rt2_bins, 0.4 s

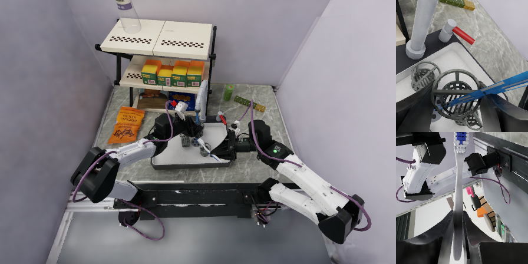R 133 -50 253, 15 93 -34, -27 -29 -92, 13. L 312 11 178, 60 -78 -20, -64 -61 47, 56. Camera -131 33 864, 51 -3 -86, -3 -100 2

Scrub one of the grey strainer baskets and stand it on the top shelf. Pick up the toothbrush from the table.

0 127 128 129 129 127 127 255 128 128 128 128 128 128 122
